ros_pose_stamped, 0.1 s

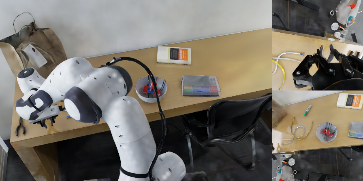R 464 440 58, 2 0 -100, -30 95 -1, 55. Camera -342 69 1101, 68 -6 -73, -10 -100 -1
pose: {position: {x: 0.4644, y: 0.4404, z: 0.0577}, orientation: {x: -0.151, y: 0.988, z: -0.002, w: 0.010}}
gripper: {position: 0.0548}

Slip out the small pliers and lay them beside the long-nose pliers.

pose: {position: {x: 0.4781, y: 0.5006, z: 0.0370}, orientation: {x: -0.156, y: 0.988, z: -0.002, w: -0.002}}
gripper: {position: 0.0144}
